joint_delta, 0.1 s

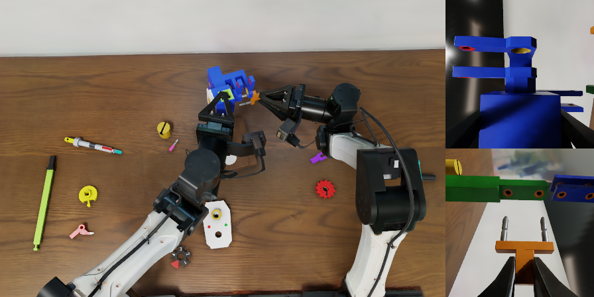R joints 2 125 69 59 -73 -87, 478 -71 199, 26 97 1, -1 -1 100, 15. L joints -39 80 48 31 -26 89, 394 32 321, 98 -22 -1, -1 1 -100, 52. Camera 50 42 932, 38 -1 -93, -3 -100 0

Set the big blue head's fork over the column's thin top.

R500500500500500500485 L492499495513510502459
